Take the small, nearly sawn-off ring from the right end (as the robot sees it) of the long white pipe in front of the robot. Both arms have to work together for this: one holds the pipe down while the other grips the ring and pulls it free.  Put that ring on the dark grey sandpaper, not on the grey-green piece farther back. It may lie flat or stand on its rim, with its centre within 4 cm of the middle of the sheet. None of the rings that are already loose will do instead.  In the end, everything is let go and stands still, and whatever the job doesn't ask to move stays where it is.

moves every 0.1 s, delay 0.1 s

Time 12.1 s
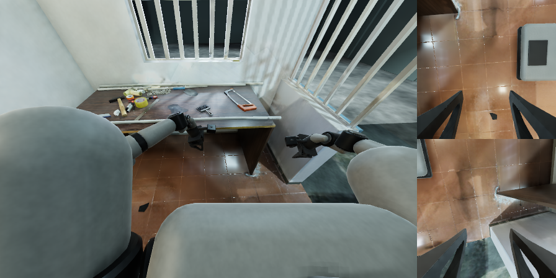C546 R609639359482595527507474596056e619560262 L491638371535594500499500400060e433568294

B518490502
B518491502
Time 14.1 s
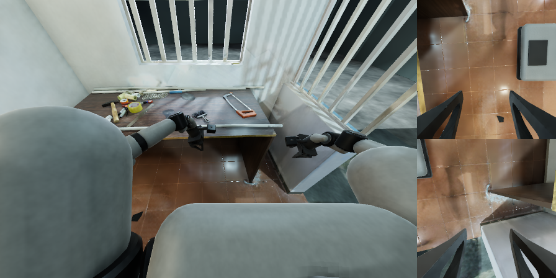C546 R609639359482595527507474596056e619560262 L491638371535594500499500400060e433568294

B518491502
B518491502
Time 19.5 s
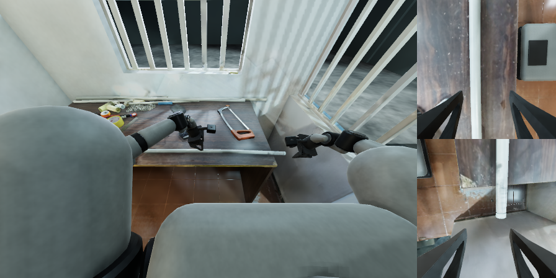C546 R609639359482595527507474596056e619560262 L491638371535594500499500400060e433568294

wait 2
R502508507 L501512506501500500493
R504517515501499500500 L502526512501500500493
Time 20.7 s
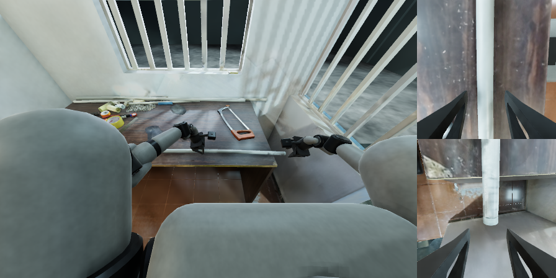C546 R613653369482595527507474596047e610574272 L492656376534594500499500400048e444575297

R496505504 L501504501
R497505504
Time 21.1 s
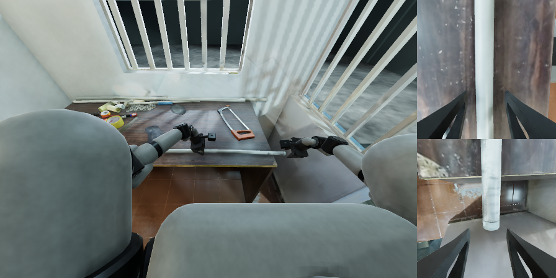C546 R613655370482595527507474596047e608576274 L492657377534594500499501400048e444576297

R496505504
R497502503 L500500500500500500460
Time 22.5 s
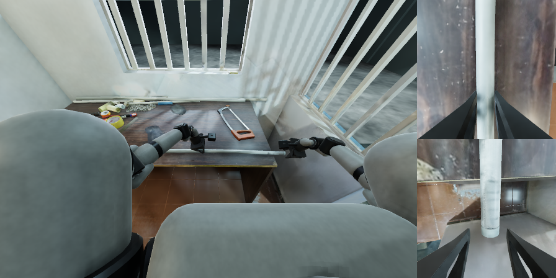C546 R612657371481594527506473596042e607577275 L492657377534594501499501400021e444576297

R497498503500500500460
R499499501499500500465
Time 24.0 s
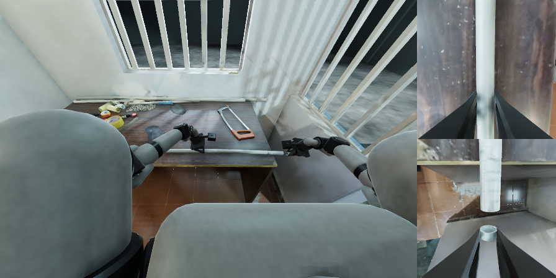C546 R617657371481595527506474596020e606576277 L492657377534594501499501400021e444576297

R502498501
R501498501
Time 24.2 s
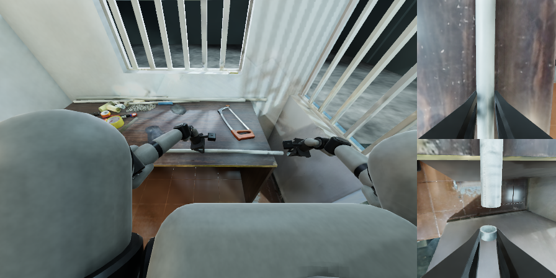C546 R618657371481595527506474596020e605576278 L492657377534594501499501400021e444576297

R501498501
hold
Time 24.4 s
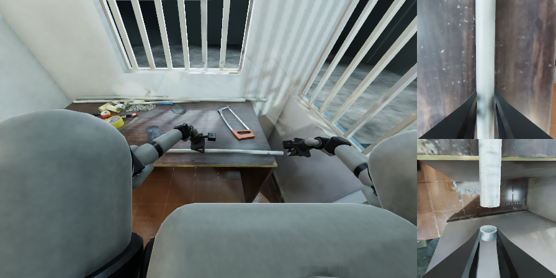C546 R618657371481594527506474596020e605576278 L492657377534594501499501400021e444576297

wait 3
R500496500 L500499500500500500514
R500494500
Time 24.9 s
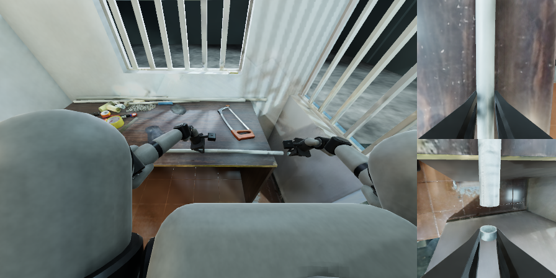C546 R618657371481594527506474596020e605576278 L492657377534594501499501400022e444576297

R501484499 L500499500500500500518
R501473499 L500499500500500500508
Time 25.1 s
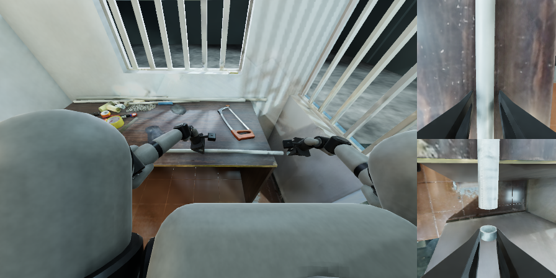C546 R616654372480594527506473596020e607575277 L492657377534594501499501400036e444576297

R502464498 L500499500500500500509
R500459497 L500499500500500500506
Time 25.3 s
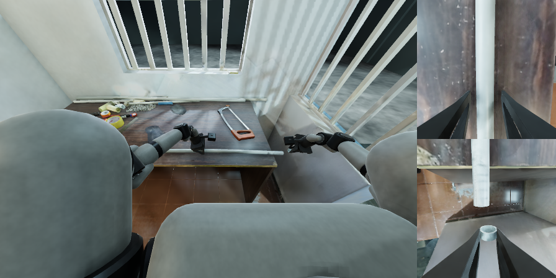C546 R617646372480594528506472596020e610572275 L492657377534594501499501400042e444576297

R485470497498502499490 L500497500
R472482498496504499490 L500494500
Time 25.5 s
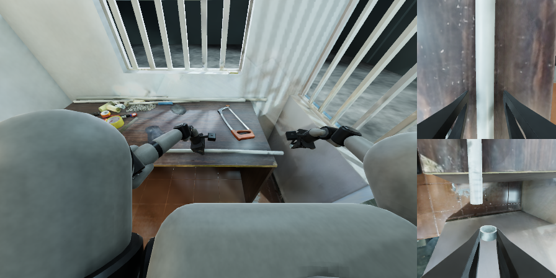C546 R616638373482594529507472596020e612569272 L492657377534594501499501400044e444576297

R454495498495505500490 L499483500
R443502499494506501490 L500472500
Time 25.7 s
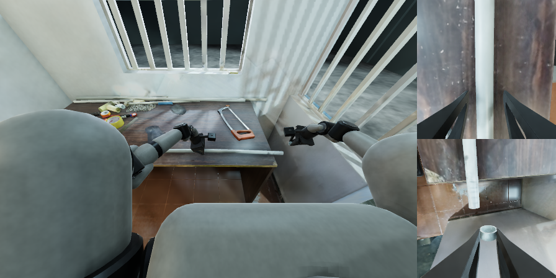C546 R607637373484595526511476596020e613568272 L491655377534594501499501400044e443575297

R440501502495506501490 L496463500500499499506
R438499505496506502490 L491460499500499499506
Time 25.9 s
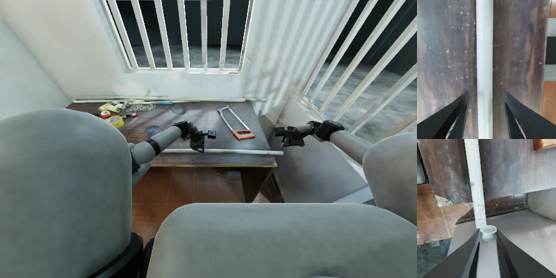C546 R596639372484596522516480597020e611570274 L492648377534594501499502400047e440573297

R438496506497506502490 L475470494
R438497505496506501490 L464481490
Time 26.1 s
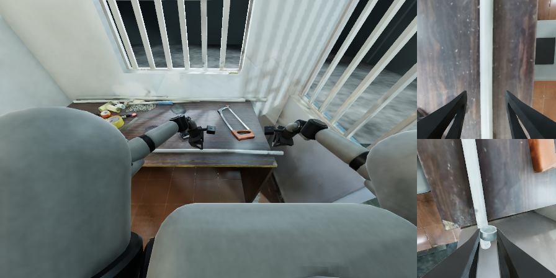C546 R585639373485597520521483596020e607572277 L488641377534594502499503400049e436570295

R436497505496506501490 L453489488
R436496507497506502490 L451492488
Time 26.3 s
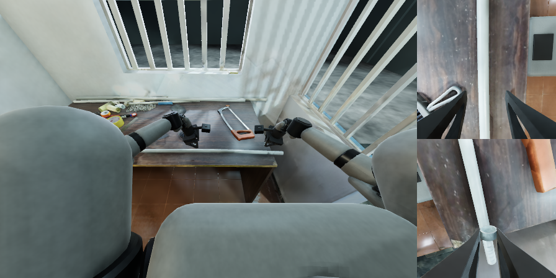C546 R573639374486597518526486596020e603575281 L479639375533594502499502400049e430566292

R436495507497506502490 L451492487
R438496506496507501490 L453493485
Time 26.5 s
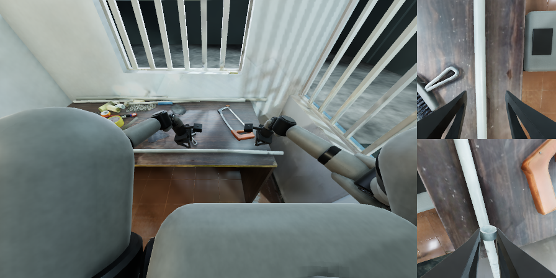C546 R560638375485598517529488595020e597576286 L469637373533594502499503400049e425564289

R439498505495507501490 L453493486
R438497505496506502490 L453493487
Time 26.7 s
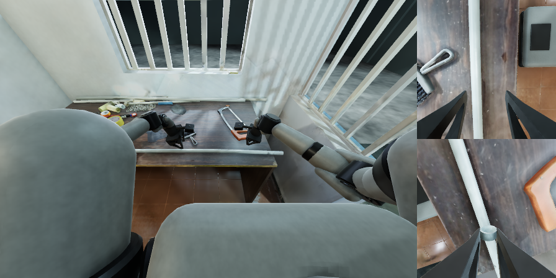C546 R549639376486598514535492593020e589577292 L460636371533594502499502400049e421561285

R438496505496506502490 L454493486
R438497504496506501490 L454493486
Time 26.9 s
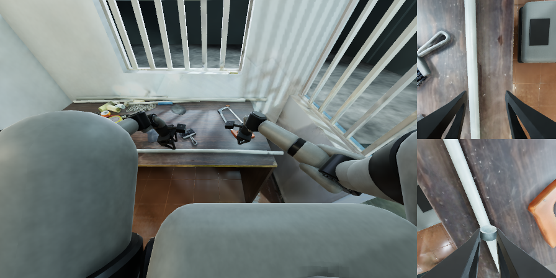C546 R537639377486598512539495592020e581577297 L451634368533594502498503400049e418558282

R445497503497505501490 L460494488
R452496503498504501490 L465495490
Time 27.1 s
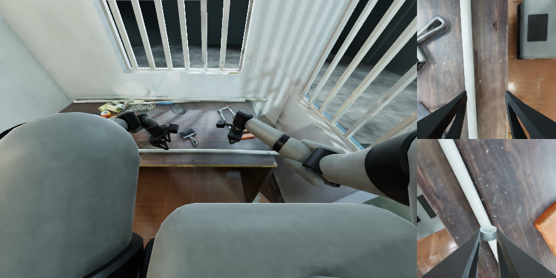C546 R526639378485599509542498591020e572577301 L443632366533594502498503400049e415556279

R473498502498503500490 L479497493
R486499500 L490498496
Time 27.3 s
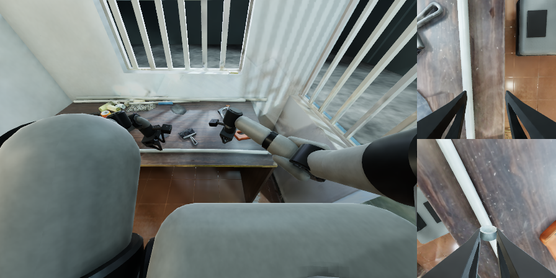C546 R519638378485599508544500590020e567576303 L437632365533595502499502400049e414555278

R496499500 L499499498
hold
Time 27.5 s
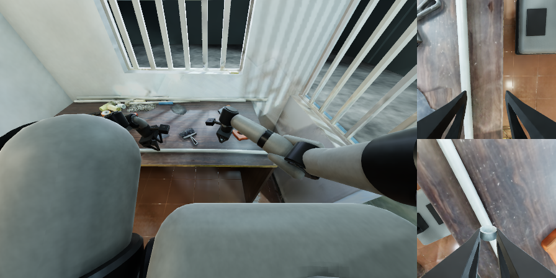C546 R518638379485599508544500590020e565576304 L437632365533594501498502400049e414554278

R503501499
hold
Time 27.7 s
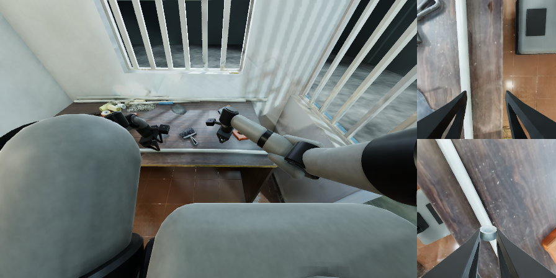C546 R518638379485599508544500590020e565576304 L437632365533594501499502400049e414554278

R502501499
hold
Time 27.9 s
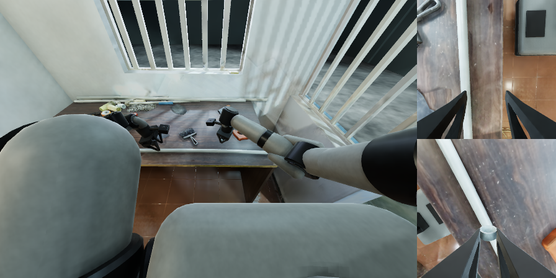C546 R518638379485599507544500590020e565576304 L437632365534594501499502400049e414554278

hold
B505501505
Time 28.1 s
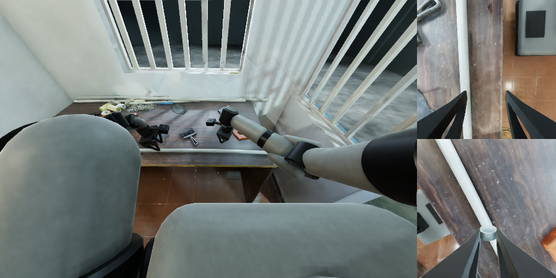C546 R518638379486599508545500590020e565576304 L437632365534594501499502400049e414554278

B509503510
B513506514
B516508516
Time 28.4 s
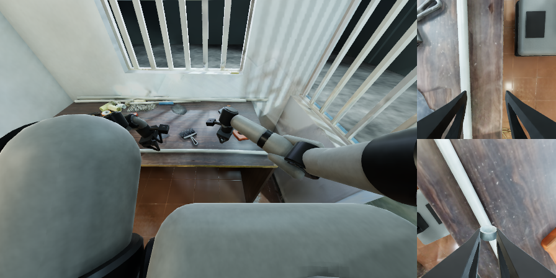C546 R518638379486599508545499589020e565576304 L437632365534594501499502400049e414554278

B517510518
B517510518
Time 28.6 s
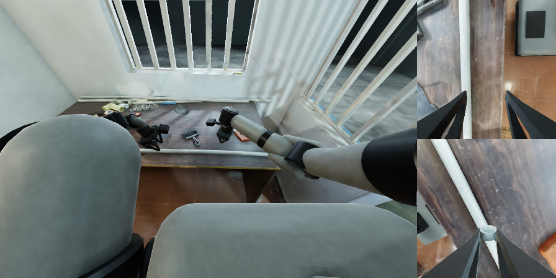C546 R518638379486599508545499589020e565576304 L437632365534594501499502400049e414554278

B517510518
B517510517
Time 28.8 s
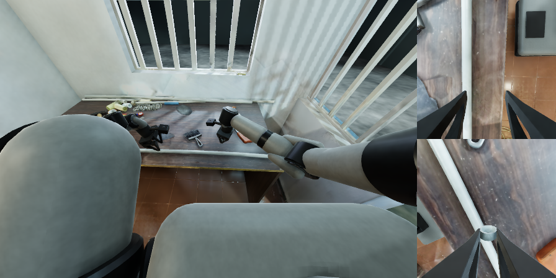C546 R518638379486599508545499589020e565576304 L437632365534594501499502400049e414554278

B517510517
B518510517
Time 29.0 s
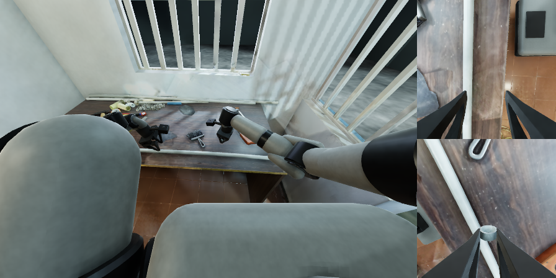C546 R518638379486599508545499589020e565576304 L437632365534594501499502400049e414554278

B518510518
B518510518
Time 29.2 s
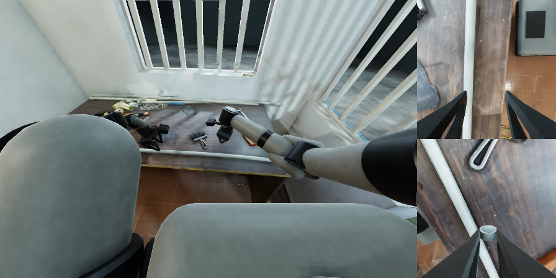C546 R518638379486599508545499589020e565576304 L437632365534594501499502400049e414554278

B517510518
B517510517
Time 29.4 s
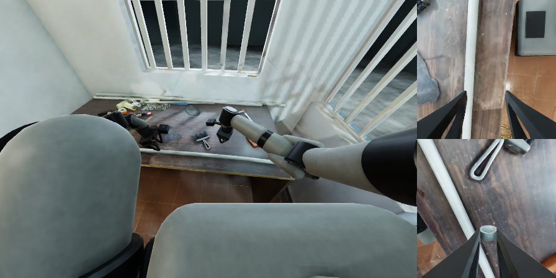C546 R518638379486599508545499589020e565576304 L437632365534594501499502400049e414554278

B517510517
B517510517
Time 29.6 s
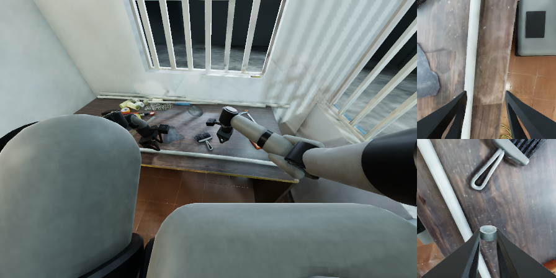C546 R518638379486599508545499589020e565576304 L437632365534594501499502400049e414554278

B518510517
B518510518
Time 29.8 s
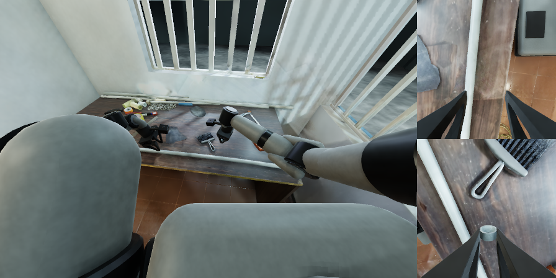C546 R518638379486599508545499589020e565576304 L437632365534594501499502400049e414554278

B518510518
B517510518
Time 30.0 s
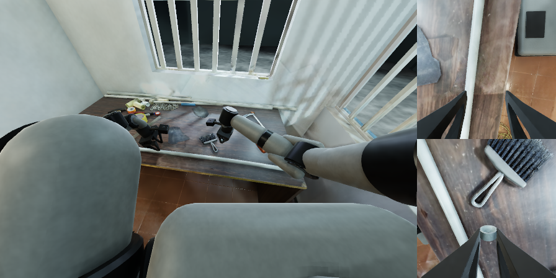C546 R518638379486599508545499589020e565576304 L437632365534594501499502400049e414554278

B517510518
B517510517
